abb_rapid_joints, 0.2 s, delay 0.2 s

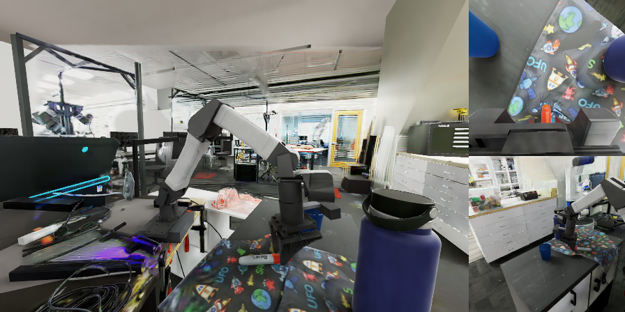R joints -21 123 90 -50 -5 -30, 366 -147 24, 15 4 -99, 17 -99 -2, 44. Camera 271 -539 319, -6 99 -11, 100 7 1
MoveAbsJ [-21.0,122.8,89.9,-49.9,-5.5,-30.4], vmax, fine, tool0;
g_MoveTo 44.4;

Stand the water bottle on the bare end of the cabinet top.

MoveAbsJ [-20.2,117.2,94.9,-55.0,-2.6,-26.0], vmax, fine, tool0;
g_MoveTo 74.0;
